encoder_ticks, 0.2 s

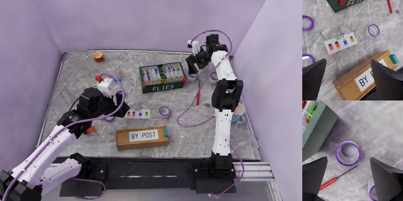R joints -1 143 137 -57 -24 -41, 568 -270 103, 42 40 -81, 70 -71 2, 81. L joints -29 52 45 -23 7 -19, 248 133 220, 69 -53 -50, -41 -85 33, 82. Camera -164 16 965, 51 -3 -86, -1 -100 2
2032,3675,3606,1397,1778,1587,81,1719,2642,2557,1786,2126,1837,82

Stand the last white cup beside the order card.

2031,3675,3602,1393,1775,1595,81,1637,2805,2560,1953,2159,1967,81
